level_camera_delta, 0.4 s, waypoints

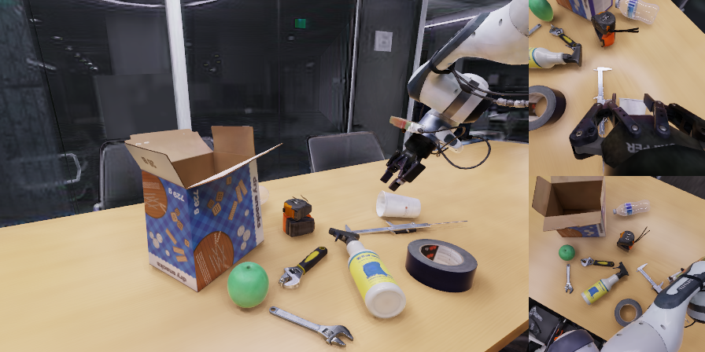R 365 283 796, -56 83 4, 3 -3 100, 65. Camera 400, -1 30 95, 100 2 0

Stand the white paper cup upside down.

R581537515497512505499
